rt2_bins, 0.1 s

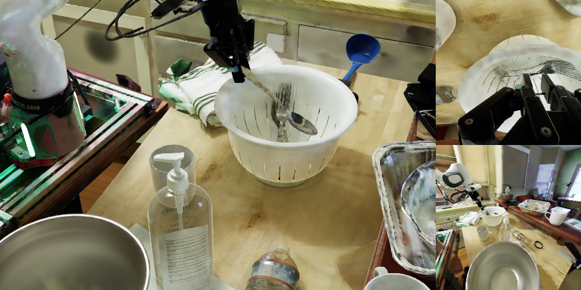R 379 157 189, 35 -3 -94, 6 100 0, 20. Camera 916 -777 873, -42 66 -62, 85 53 -2

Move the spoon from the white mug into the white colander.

0 129 128 124 128 128 128 255
